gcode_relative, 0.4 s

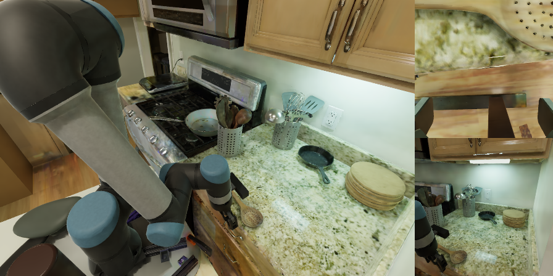R 351 -101 21, 18 1 -98, -12 -99 -3, 85. Camera 72 -381 664, 47 65 -59, 81 -59 0

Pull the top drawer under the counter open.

G91 G1 X-13.1 Y3.6 Z-10.9 A-1.1 B-0.7 C3.2 S84.9
